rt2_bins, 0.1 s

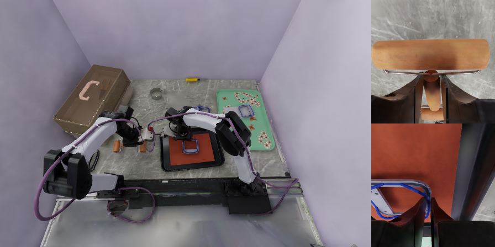R 263 -37 29, -1 1 -100, 100 3 -1, 9. L 215 238 93, 0 -36 -93, -100 -3 1, 23. Camera -120 9 862, 50 -3 -86, -2 -100 2

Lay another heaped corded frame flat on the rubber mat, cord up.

0 128 127 127 127 128 129 255 128 128 128 128 128 128 255
